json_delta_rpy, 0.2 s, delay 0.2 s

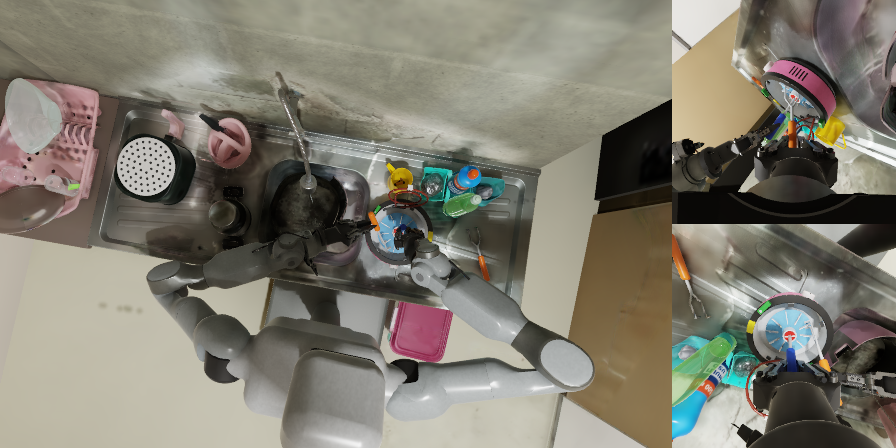R 401 -178 144, 38 16 -91, -42 91 -1, 20. L 397 -86 147, 45 -85 -28, 61 52 -60, 18. Camera 263 3 1490, 8 2 -100, 20 -98 0

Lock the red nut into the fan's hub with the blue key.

{"right": {"position": {"x": -0.6, "y": -0.3, "z": 19.1}, "rotation": {"roll": 0.0, "pitch": 0.2, "yaw": -0.1}, "grip": 0.00}, "left": {"position": {"x": -0.3, "y": 0.3, "z": 12.5}, "rotation": {"roll": 0.1, "pitch": 0.1, "yaw": 0.0}, "grip": 0.05}}
